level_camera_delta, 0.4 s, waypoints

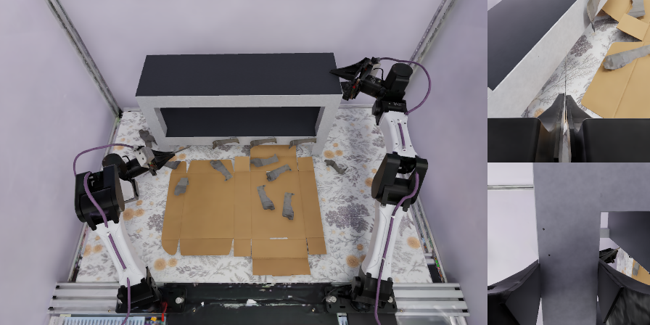R 269 672 727, -81 -1 59, -1 100 0, 50. L -278 873 575, 86 0 51, 49 28 -83, 2. Camera 977, -2 85 52, 100 2 0

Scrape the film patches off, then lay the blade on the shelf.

R500504500499500499458 L521504510494511498498
